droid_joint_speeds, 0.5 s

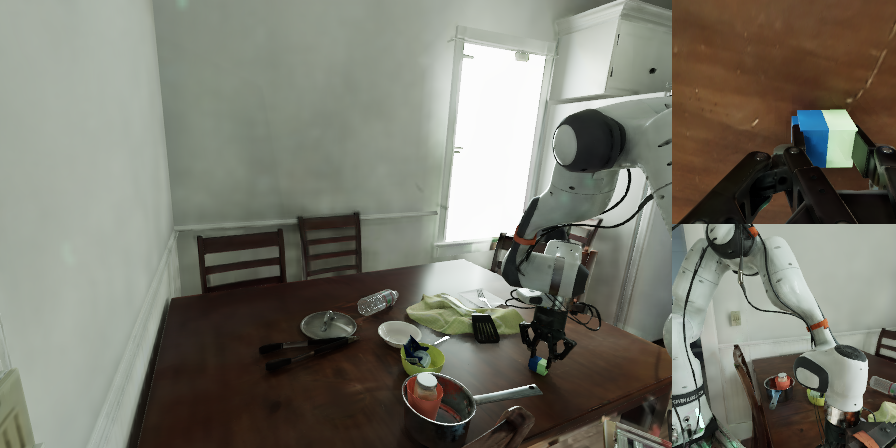R joints -41 32 -18 -130 33 153 -161, 232 -440 29, 2 8 -100, -97 26 0, 38. Camera 203 567 598, 59 -77 -22, -79 -61 2

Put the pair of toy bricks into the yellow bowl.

[0.15, -0.41, 0.09, -0.11, -0.47, -0.20, 0.47, 1.00]
